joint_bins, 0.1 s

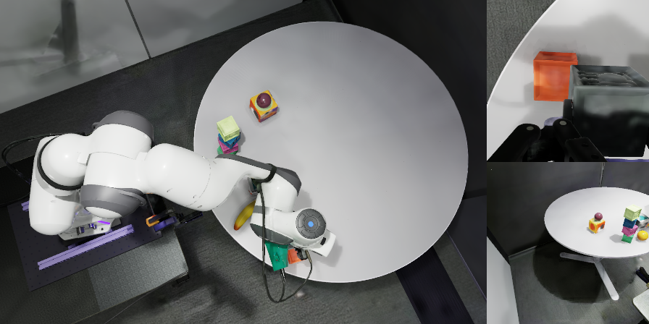R joints -21 30 -13 -106 9 136 -33, 540 -351 149, 0 -1 -100, 11 99 -1, 54. Camera 346 -398 1423, 11 25 -96, 92 -39 0

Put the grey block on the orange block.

126 132 128 132 130 127 127 41
